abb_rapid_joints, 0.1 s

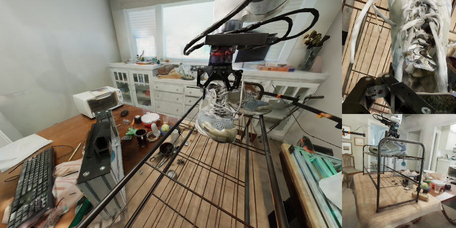R joints -19 -8 19 -124 17 111 65, 489 65 413, -9 23 -97, 95 31 -1, 71. Camera 431 458 567, 45 -73 -51, -85 -52 0
MoveAbsJ [-18.7,-7.8,19.2,-123.9,16.5,110.9,64.9], vmax, fine, tool0;
g_MoveTo 70.6;

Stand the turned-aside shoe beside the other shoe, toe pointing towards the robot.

MoveAbsJ [-17.9,-3.8,18.9,-118.7,14.1,106.5,51.7], vmax, fine, tool0;
g_MoveTo 30.7;
